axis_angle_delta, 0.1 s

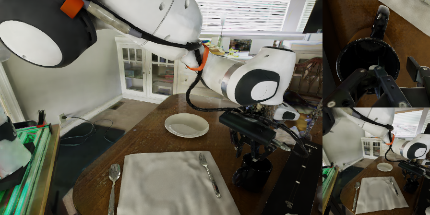R 707 -252 79, 0 1 -100, -20 98 1, 41. Camera 288 -525 473, 35 82 -45, 92 -39 0

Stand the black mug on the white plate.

position: -0.1 0.0 0.1; rotation: -0.18 0.98 0.11 0.3; gripper: 4.0
